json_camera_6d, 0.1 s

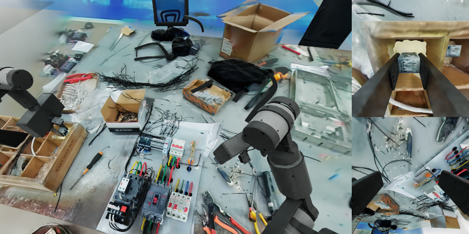R 184 131 594, -9 48 87, -86 40 -31, 86. L -504 63 740, 9 61 78, -14 79 -60, 26. Base. Head 0 52. Camera 718, 0 -61 -79
{"right": {"position": [0.184, 0.131, 0.594], "rotation": [0.498, 0.780, -0.379, -0.863, 0.403, -0.305], "gripper": 0.086}, "left": {"position": [-0.504, 0.063, 0.740], "rotation": [0.987, 0.053, -0.153, -0.136, 0.787, -0.601], "gripper": 0.026}, "base": [0.000, 0.000, 0.000], "head": [0.000, 0.905]}

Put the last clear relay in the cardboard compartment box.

{"right": {"position": [0.184, 0.131, 0.594], "rotation": [0.499, 0.780, -0.379, -0.863, 0.403, -0.305], "gripper": 0.086}, "left": {"position": [-0.504, 0.069, 0.747], "rotation": [0.987, 0.053, -0.153, -0.135, 0.788, -0.600], "gripper": 0.040}, "base": [0.000, 0.000, 0.000], "head": [0.000, 0.903]}
